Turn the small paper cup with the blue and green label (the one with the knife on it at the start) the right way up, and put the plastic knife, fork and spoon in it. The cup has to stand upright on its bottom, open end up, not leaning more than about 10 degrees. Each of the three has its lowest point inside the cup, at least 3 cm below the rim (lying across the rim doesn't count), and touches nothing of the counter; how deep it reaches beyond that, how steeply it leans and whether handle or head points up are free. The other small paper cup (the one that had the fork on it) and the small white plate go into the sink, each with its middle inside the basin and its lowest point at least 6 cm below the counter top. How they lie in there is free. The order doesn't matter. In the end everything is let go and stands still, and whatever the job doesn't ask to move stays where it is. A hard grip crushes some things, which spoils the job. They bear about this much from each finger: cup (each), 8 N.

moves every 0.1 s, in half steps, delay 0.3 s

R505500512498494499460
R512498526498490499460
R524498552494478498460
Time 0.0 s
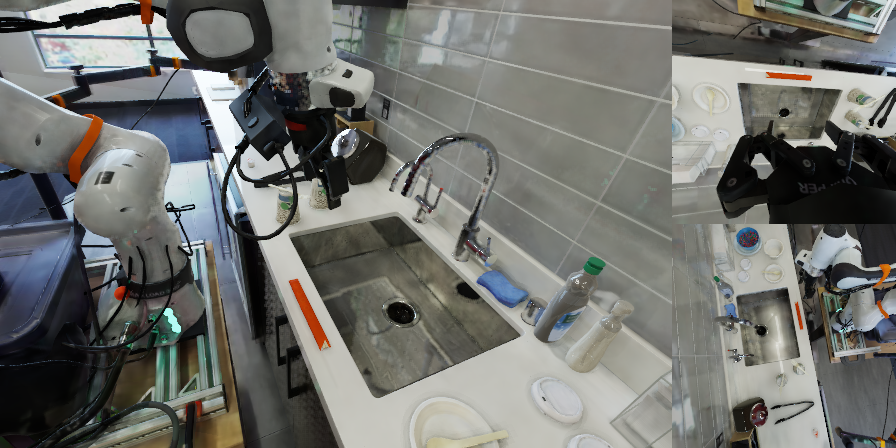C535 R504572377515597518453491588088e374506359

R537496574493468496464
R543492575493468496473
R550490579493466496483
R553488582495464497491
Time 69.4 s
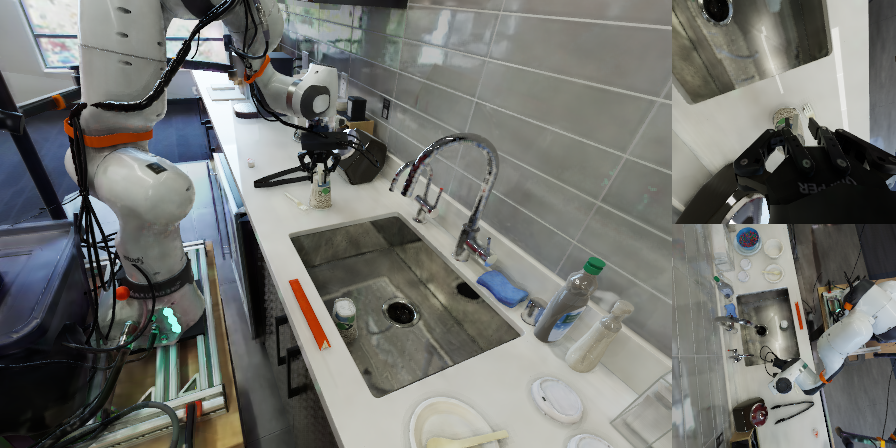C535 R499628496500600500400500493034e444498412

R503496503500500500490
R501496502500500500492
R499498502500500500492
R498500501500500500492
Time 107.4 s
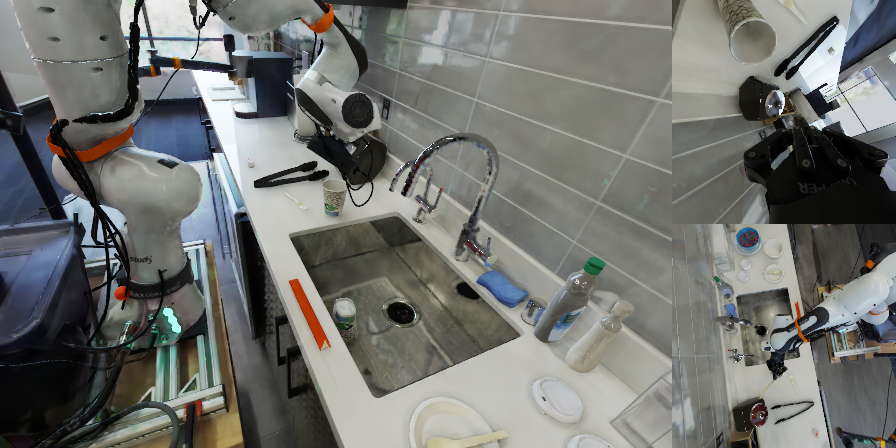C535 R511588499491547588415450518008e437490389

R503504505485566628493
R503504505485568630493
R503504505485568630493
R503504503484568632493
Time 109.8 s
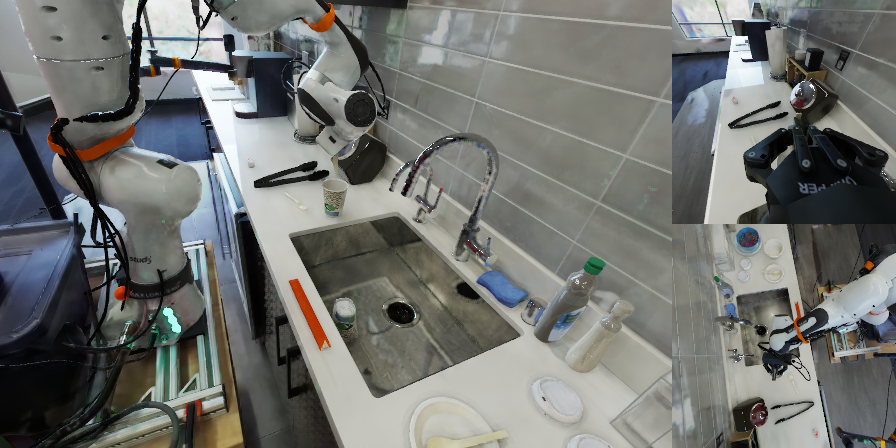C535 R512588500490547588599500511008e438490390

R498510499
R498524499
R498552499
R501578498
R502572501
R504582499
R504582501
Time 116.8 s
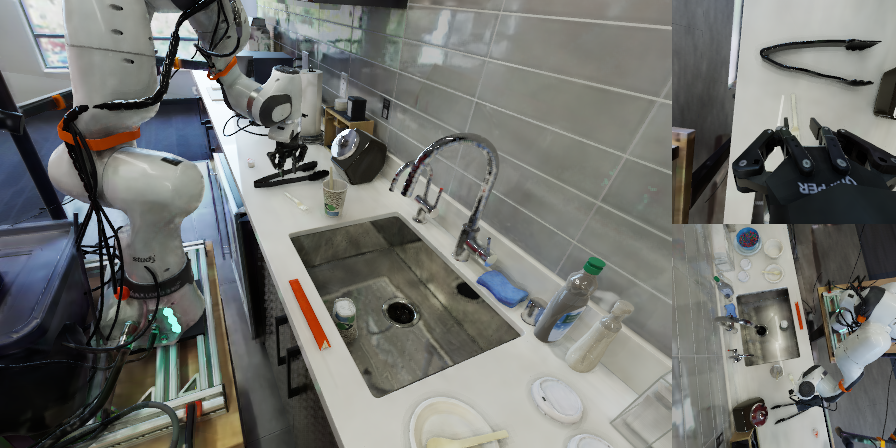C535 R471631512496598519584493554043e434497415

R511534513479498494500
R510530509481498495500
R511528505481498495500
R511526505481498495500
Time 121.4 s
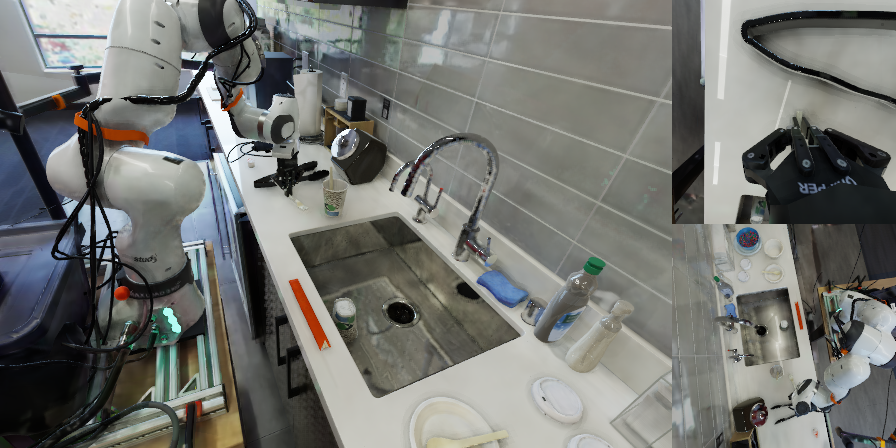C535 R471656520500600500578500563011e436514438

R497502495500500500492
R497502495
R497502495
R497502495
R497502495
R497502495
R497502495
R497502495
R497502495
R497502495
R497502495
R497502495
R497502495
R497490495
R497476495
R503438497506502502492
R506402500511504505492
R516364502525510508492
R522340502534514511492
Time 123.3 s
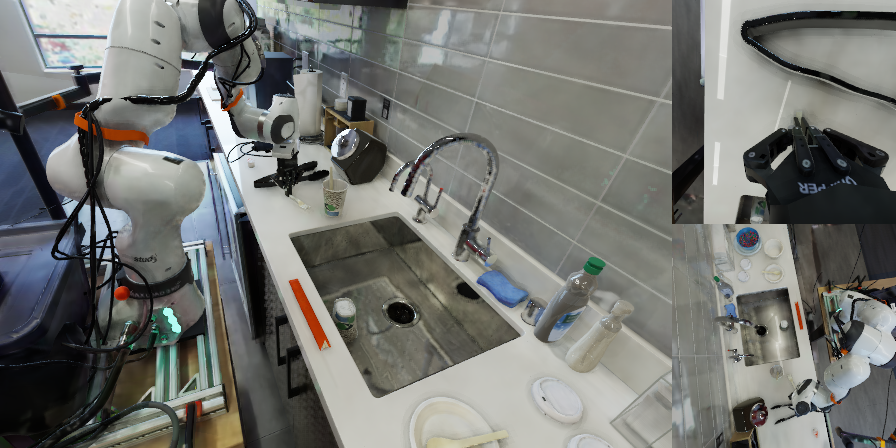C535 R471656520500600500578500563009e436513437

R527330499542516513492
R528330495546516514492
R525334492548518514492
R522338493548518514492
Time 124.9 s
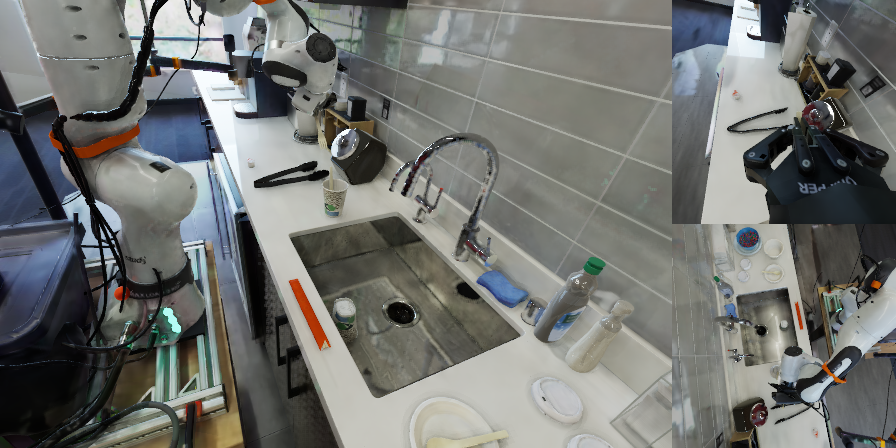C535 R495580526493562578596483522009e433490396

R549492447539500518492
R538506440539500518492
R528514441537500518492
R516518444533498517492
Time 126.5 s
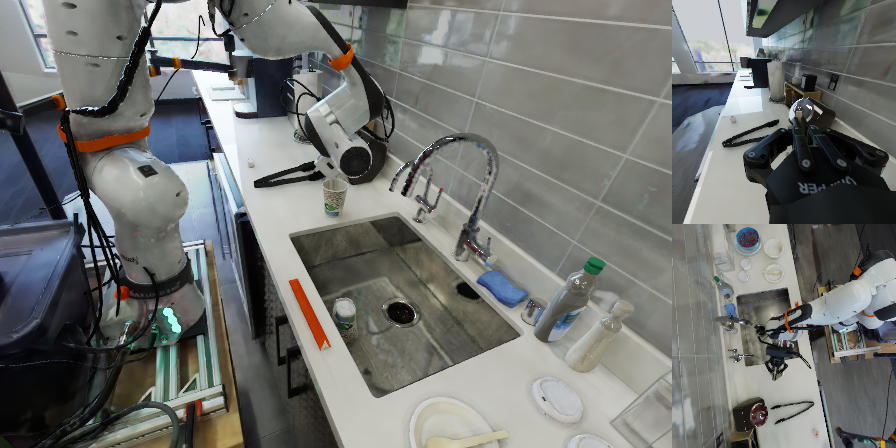C535 R512590500491520598599498510009e444492395

R496480501509496504492
R495480503507496504492
R495480503507496504492
R496480501507496504492
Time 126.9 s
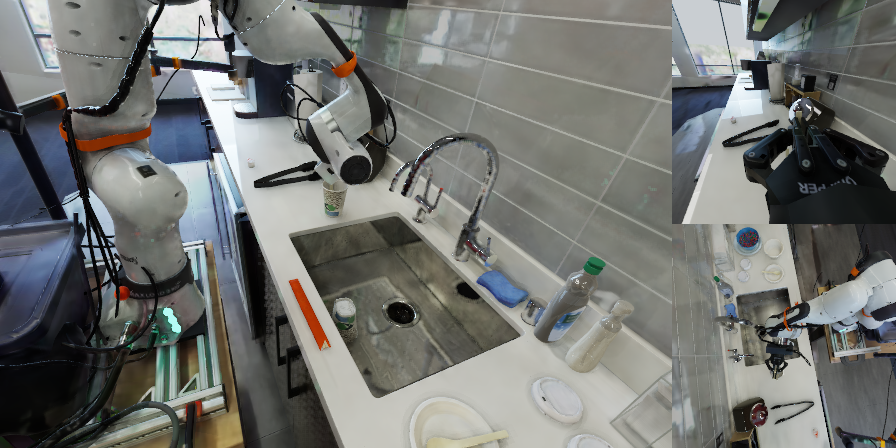C535 R512591498491517598600499510009e445493396

R496484501505498503492
R496490501
R496494501
R495496503
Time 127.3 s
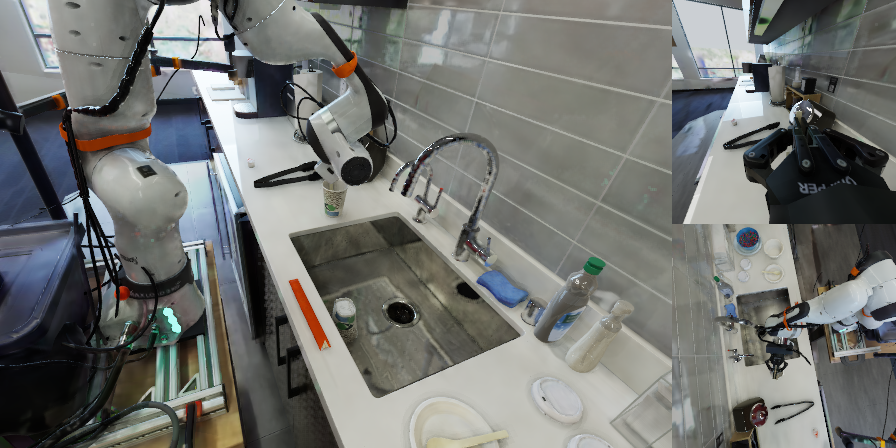C535 R512589499490515598599499510009e445493396

R496498501
hold
hold
hold
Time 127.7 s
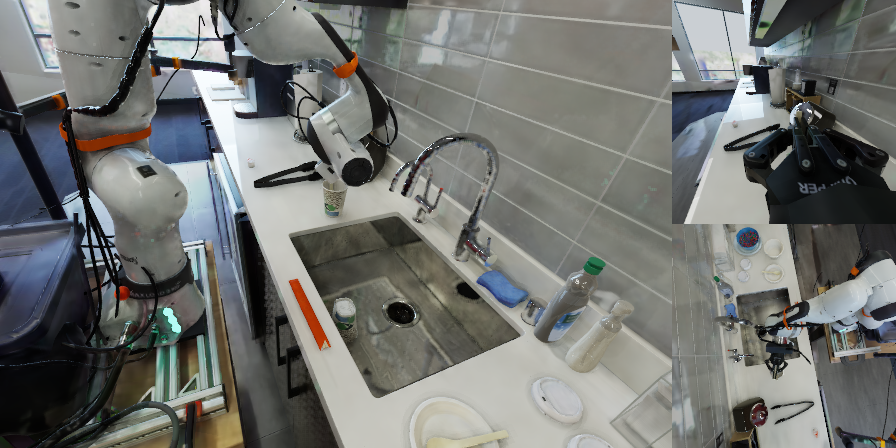C535 R512588498489514598599500511009e445493395

hold
hold
hold
R500510500
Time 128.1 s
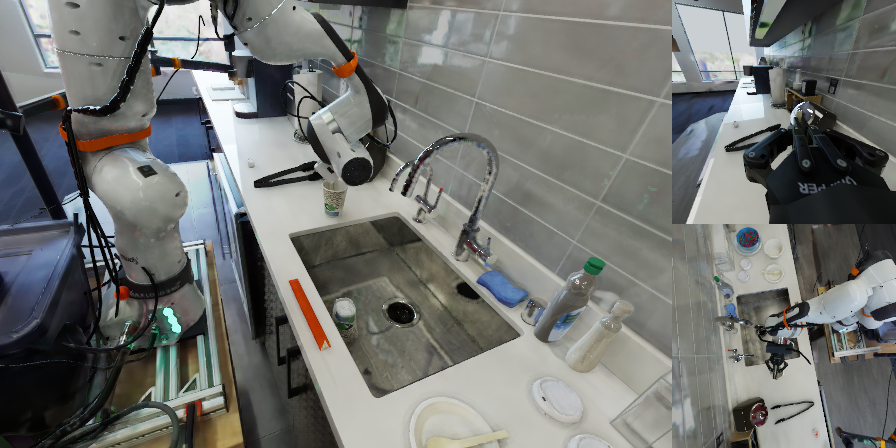C535 R512588499489514598599500511009e445493396

R498522499
R498552499
R500580500
R503574503
R507586504
R509586506
R513580507
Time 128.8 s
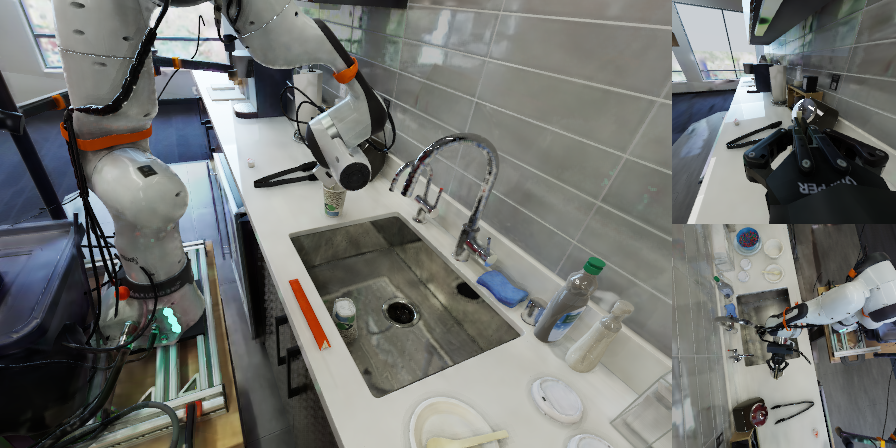C535 R511594498489515598599502511009e447494398

R514574508
R518564509
R518554509
R519546507
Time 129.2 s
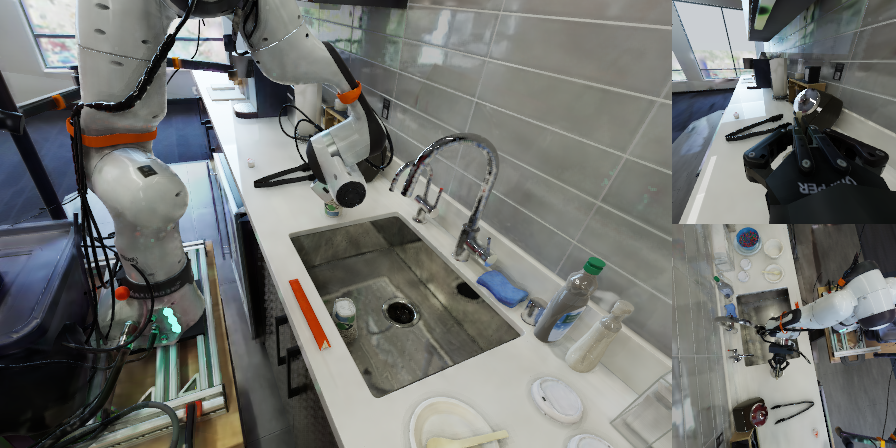C535 R509605498489515598599502511009e452497403

R519532507
R517528506
R517524505
R515526504
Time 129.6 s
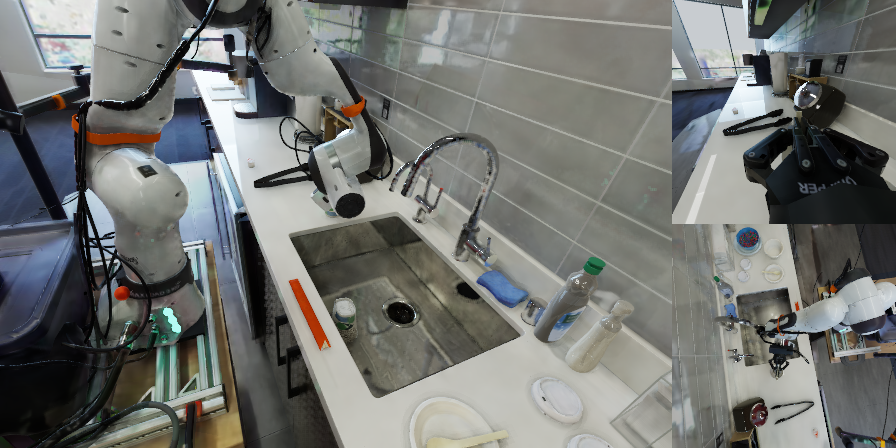C535 R509612498488516598599502511009e456501408

R515528504
R515528504
R515526504
R515520504
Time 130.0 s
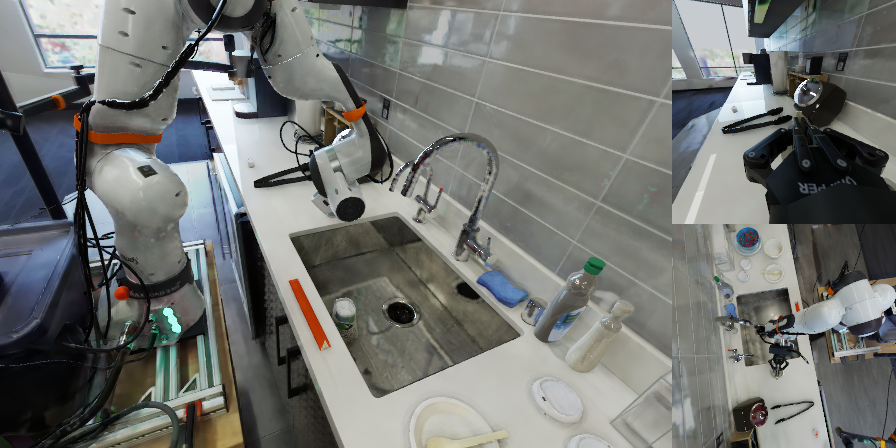C535 R510614498488516598599502511009e457502409

R515516504
R515512504505500497520
R515510504505500497520
R514510502505500497520
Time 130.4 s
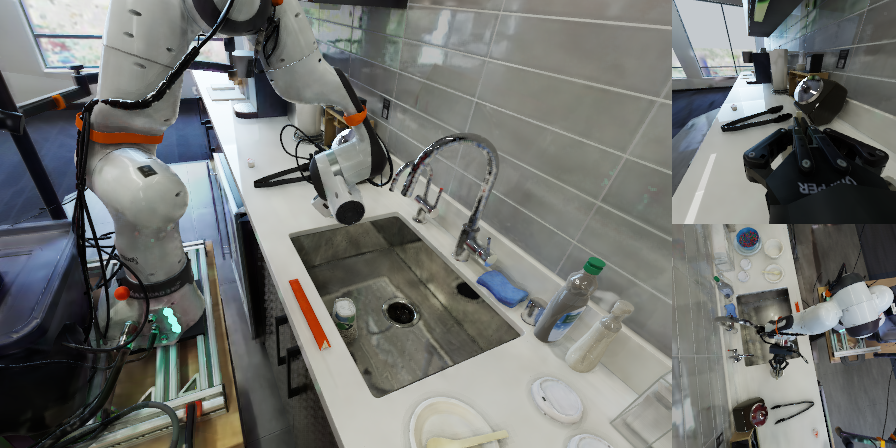C535 R510617498488516598599502512009e458503411

R514510502503500497511
R510510503
R505508503
R501504504
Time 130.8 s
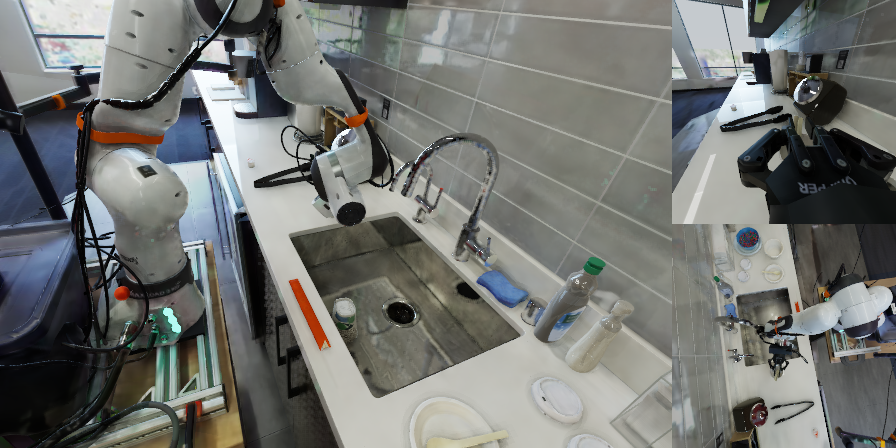C535 R510617498488515598599502512028e459504411

R499500504
hold
R500496500
hold
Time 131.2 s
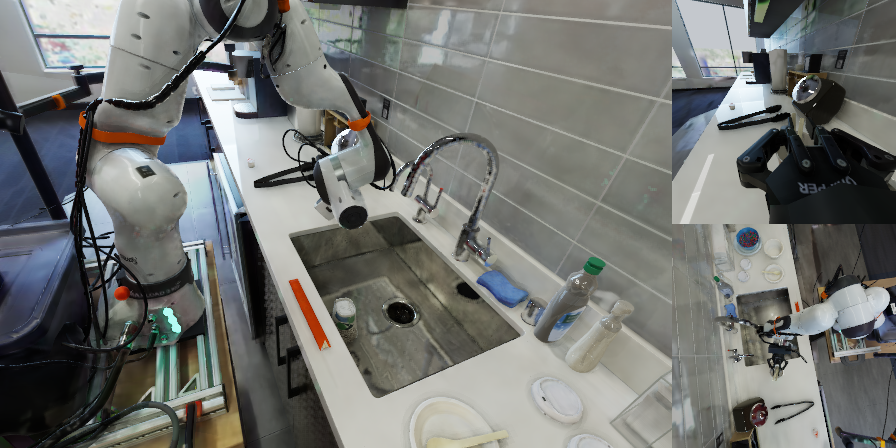C535 R512618498488515598599500512029e461505412

hold
hold
hold
hold
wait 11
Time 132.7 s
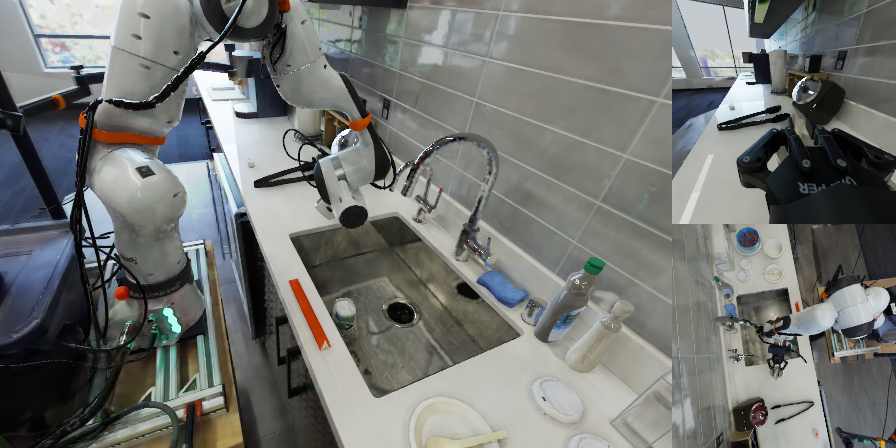C535 R512618499488514598599500512029e461506412

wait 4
R503494490
R503486480
R505460458
R506436437
R493422414494498492500
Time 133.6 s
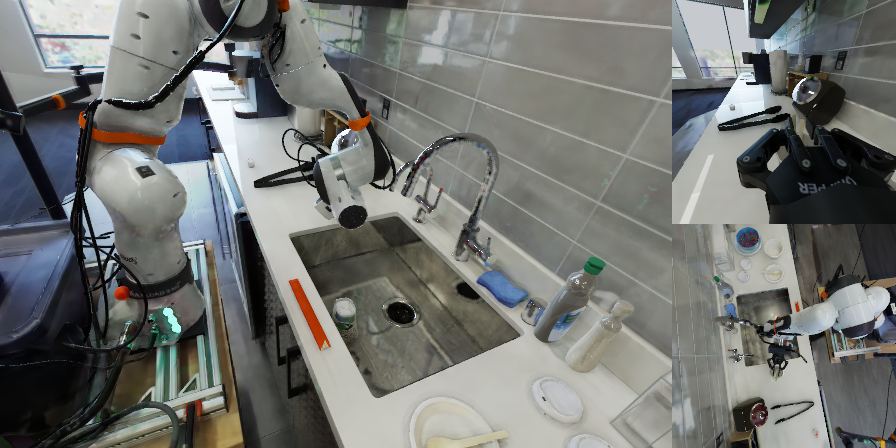C535 R512617498489514598599500512029e460505411

R481414398491498485500
R465434394487498480510
R455452395484498475510
R447470400483498471508
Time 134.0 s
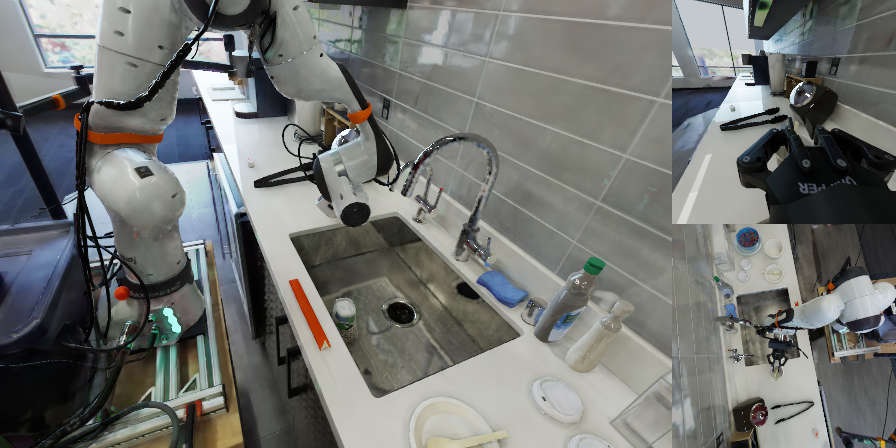C535 R513611490490515598599498510029e456500405

R456482429487498478500
R468488426488496476500
R480492418484494473500
R487496408483492471500
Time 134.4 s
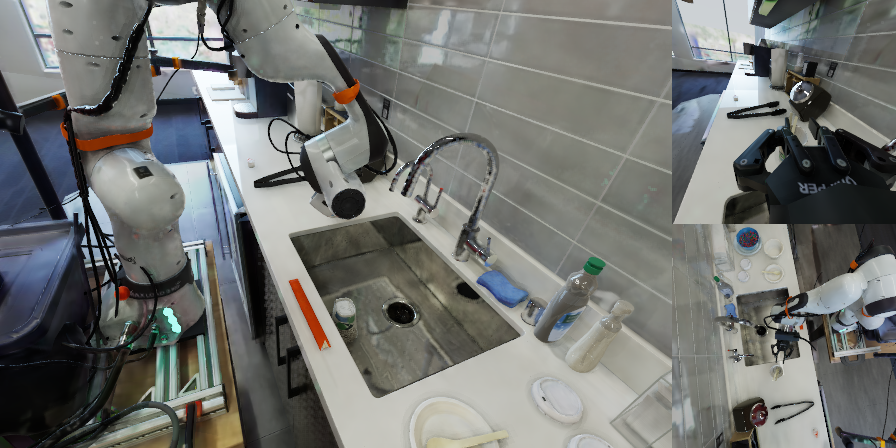C535 R510604476493523597599488510039e446492391

R501492401481492468500
R512490400481490468500
R520492400481490468500
R515492427485492478500
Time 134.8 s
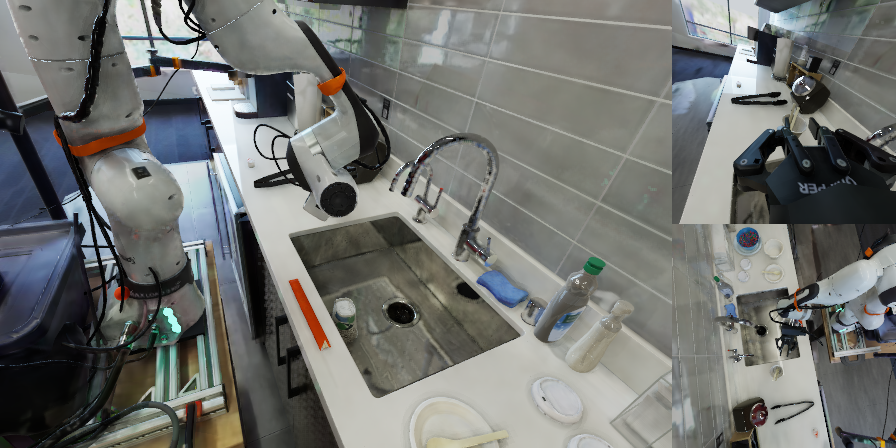C535 R507604465495532595596477513039e438489382

R517496428485492478500
R518500424484488475500
R523504411480488472500
R520502429485490479500
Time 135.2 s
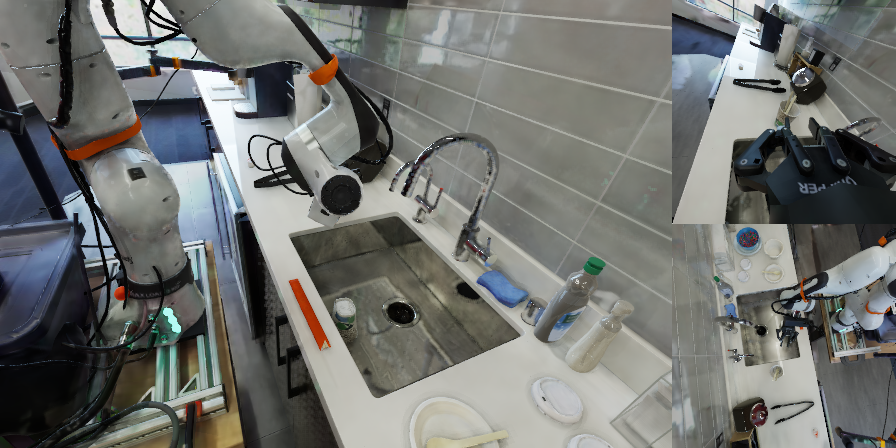C535 R510602452498540591592466517039e431488374

R523500425485490478500
R524500422484490475500
R530502409480488472500
R525498428485490479500
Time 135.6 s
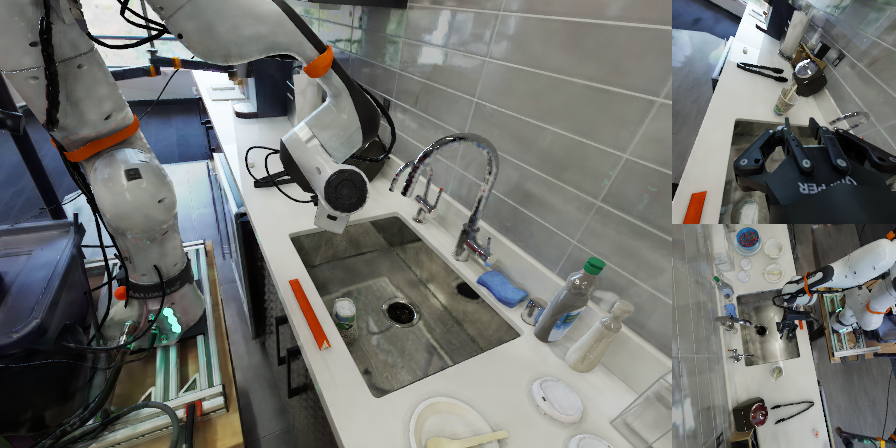C535 R513603441499548588587457524039e428488371

R528496425483490479500
R529498419481490477500
R534500408478488472500
R527500426485490479500e492500500
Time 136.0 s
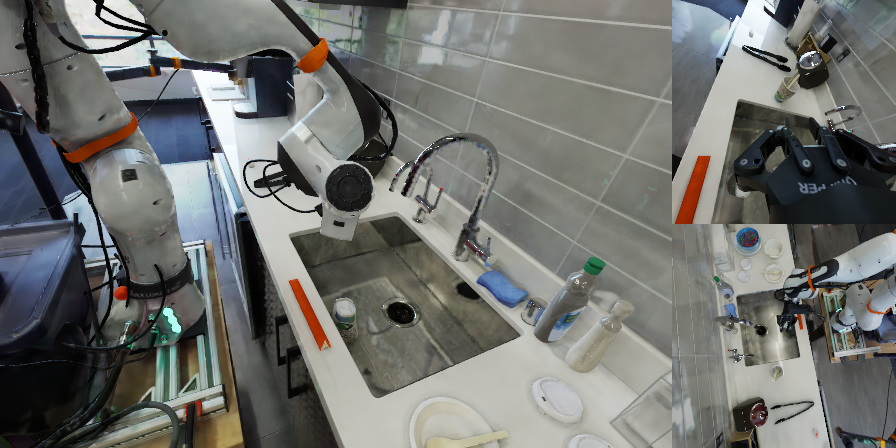C535 R516603430502554584581450530039e424488368

R528498423483490479500e493500502
R530502417481490477500
R534502408478488474500
R527502428483490479500
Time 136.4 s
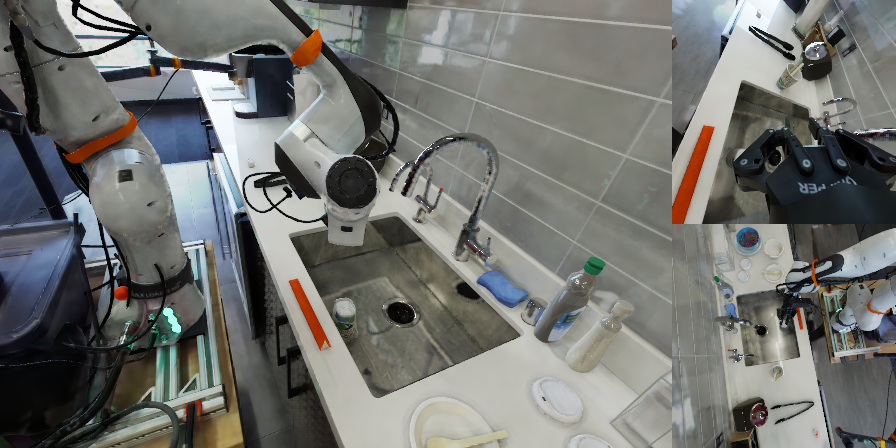C535 R519603419506560579574444537039e421488366

R530504425480488480500
R531510419478486480500
R539512405475484477500
R532512426482486483500
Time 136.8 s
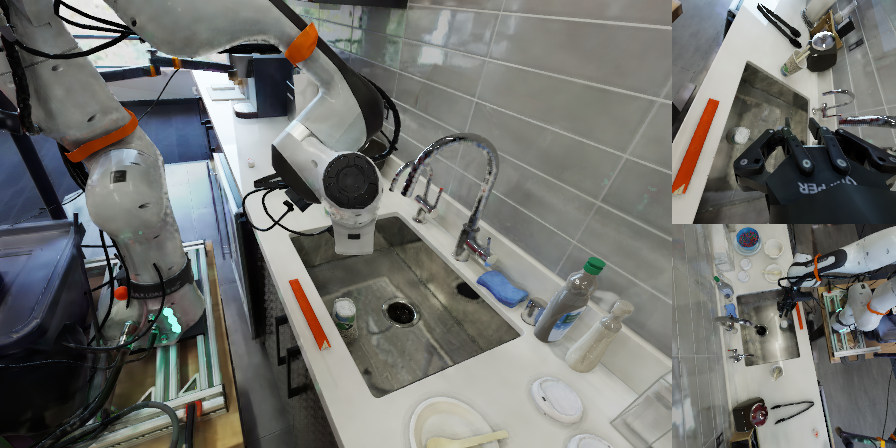C535 R523603408511565575567439543039e419489366

R535522422479484486500
R539534419474480487500
R547544407470478488500
R540540424475482492500
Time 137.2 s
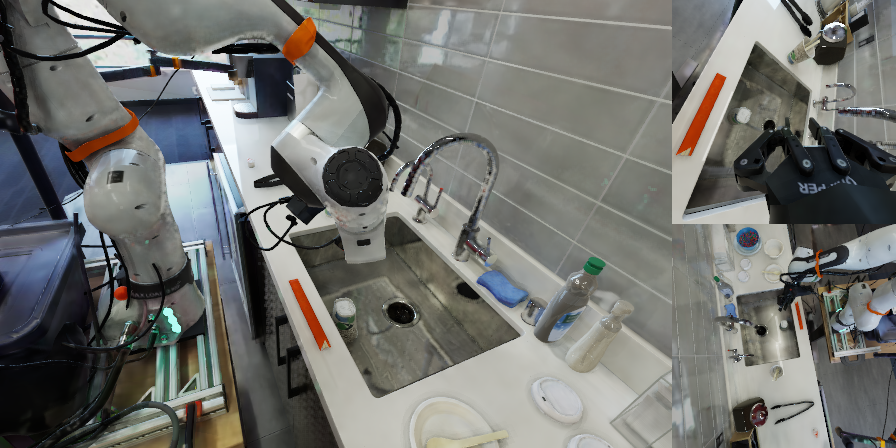C535 R527603398516570570558436551039e419489366

R541544420475480493500
R545548415471478491500
R550552403470476490500
R539544419475480493500
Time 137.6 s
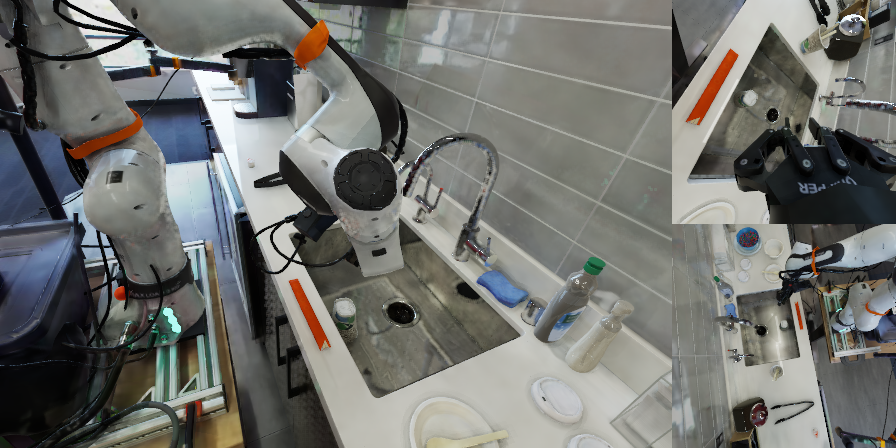C535 R531606389517575564550438560039e424488367

R540546417473480493500
R543546412471478492500
R548548403468476490500
R539540419473480493500
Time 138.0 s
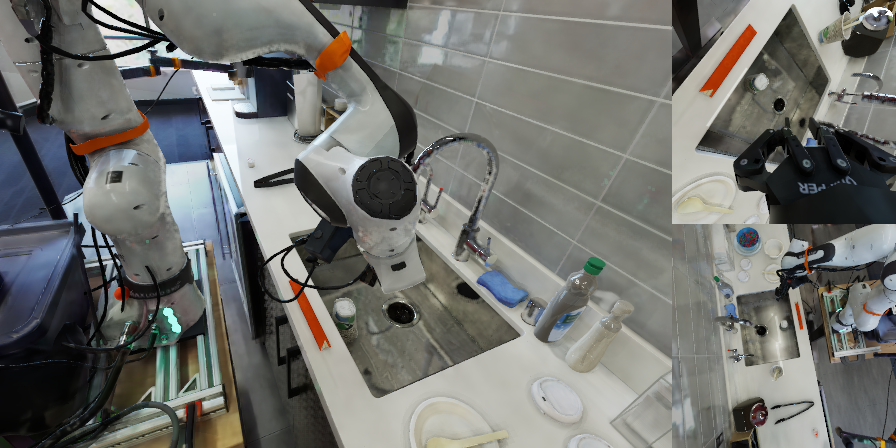C535 R536611379517580557542441570039e432489369

R540544415472480495500
R543546412471478492500
R548548401467476491500
R539542419475480493500
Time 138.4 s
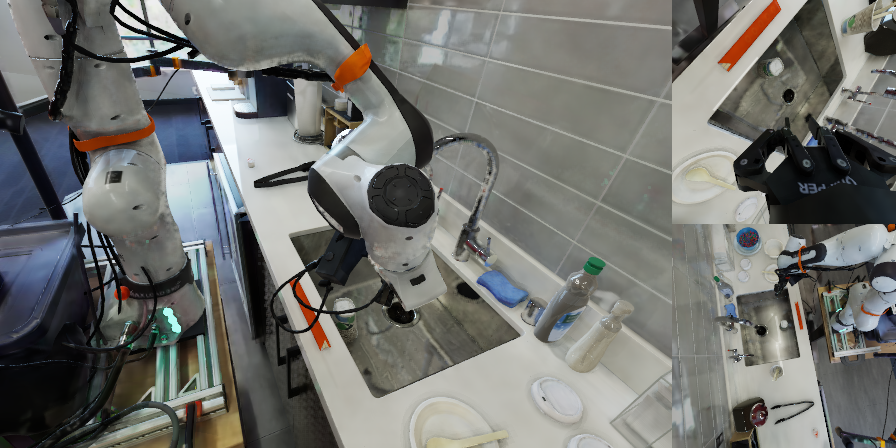C535 R541615370518585550533447578039e439490372

R542542418475480493500
R547544415473478491500
R554546404470476488500
R547540423475482492500
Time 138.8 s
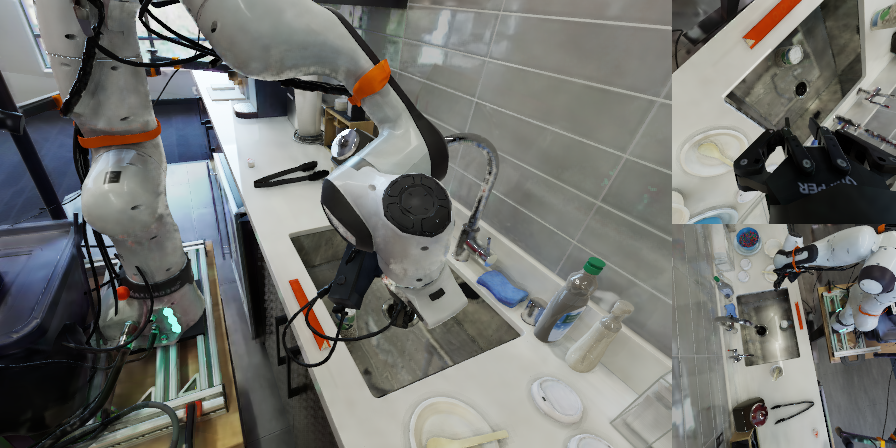C535 R545620360519589541524455586039e446491374

R547542423475480492500
R552544420473480491500
R557548409472478489500
R548542428477482492500
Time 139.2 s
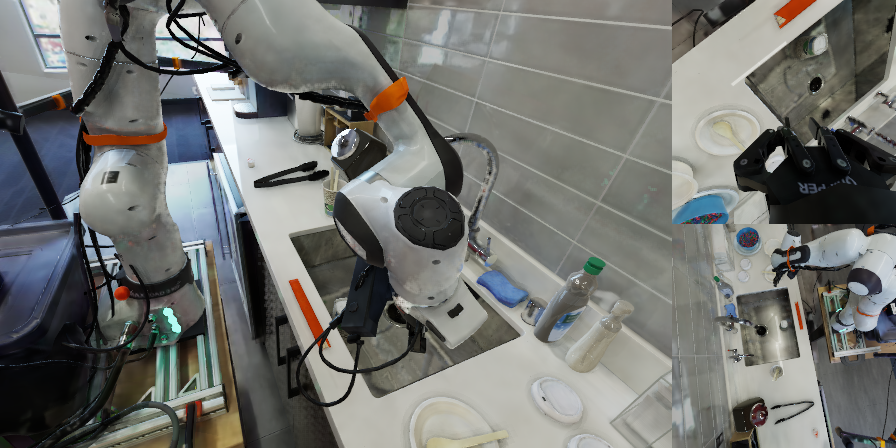C535 R550624349521592533515464592039e453494376

R548544426477480492500
R553546423473478491500
R560548412472476489500
R549542430477480492500
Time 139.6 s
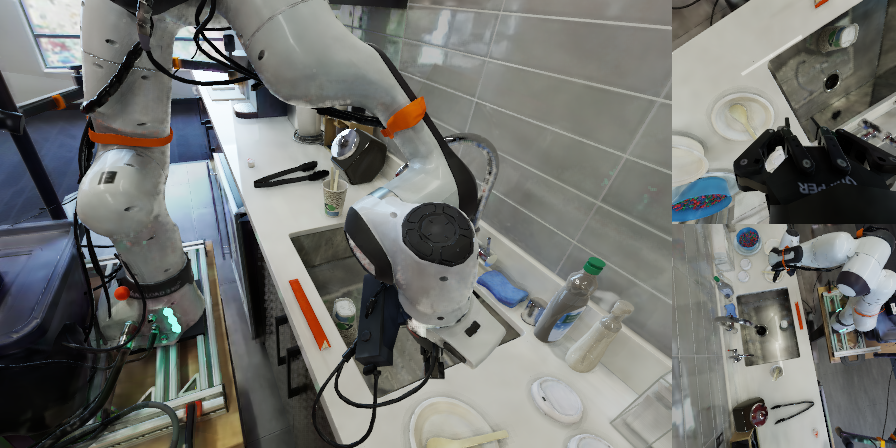C535 R555628339525594525507473596039e460497377

R548542434477480492500
R547538438479482493500
R546536442479482493500
R543534447481484493500
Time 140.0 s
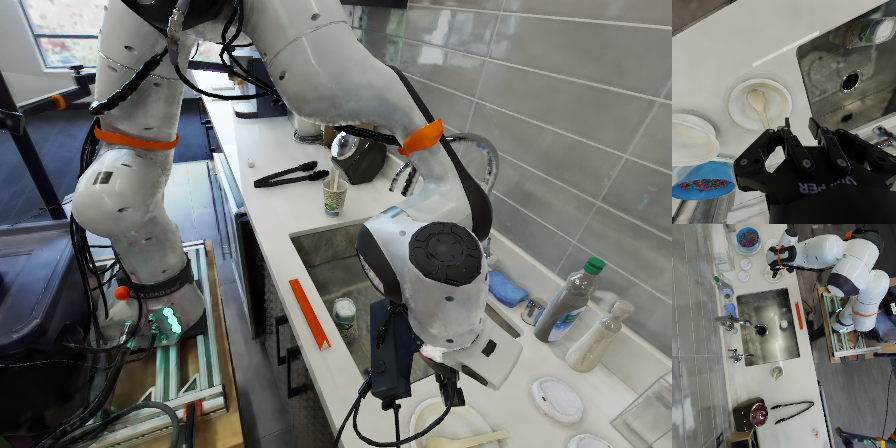C535 R560632329528595517498483599039e467501377

R537532452485484496500
R535528460486486496500
R532524465488488497500
R530522471488488497500
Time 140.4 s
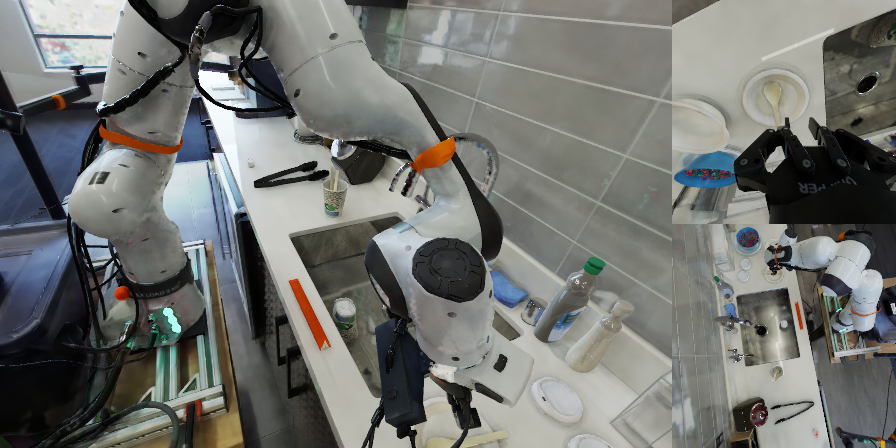C535 R563636322531594511493491599039e472505376

R530522473488488497500
R527522474490490497500
R527522474491490496500
R524520477492490498500
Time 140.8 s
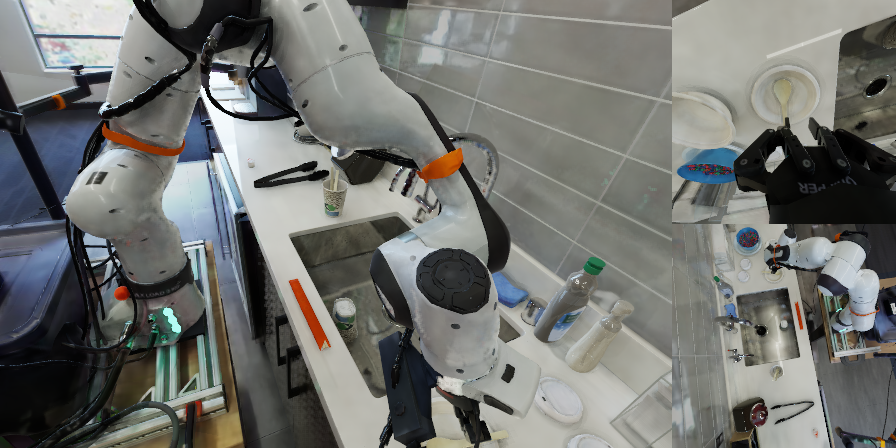C535 R565637318532594508489495599039e475507376

R521518483492492498500
R520516487494492498500
R519514490494492498500
R519514490496492501500
